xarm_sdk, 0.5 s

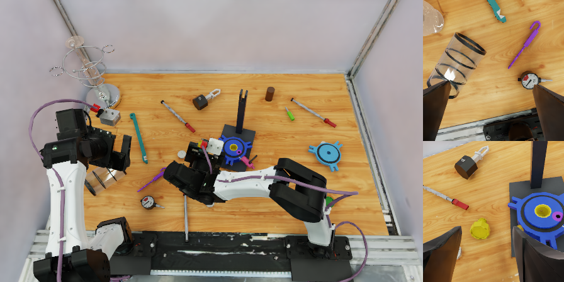R 288 49 134, 97 -19 -15, -22 -95 -22, 60. L 218 325 205, 55 -15 -82, -26 -97 1, 93. Camera -163 7 962, 50 3 -86, 2 -100 -2
right.set_servo_cartesian([288.3, 48.9, 133.6, -125.4, -74.5, -66.8])
right.set_gripper_position(546)
left.set_servo_cartesian([217.8, 325.0, 204.5, 179.6, -34.8, -14.7])
left.set_gripper_position(850)

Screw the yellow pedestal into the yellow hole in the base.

right.set_servo_cartesian([307.2, 93.0, 57.2, -177.3, -75.8, -15.9])
right.set_gripper_position(552)
left.set_servo_cartesian([217.7, 325.0, 204.4, 179.7, -34.7, -14.6])
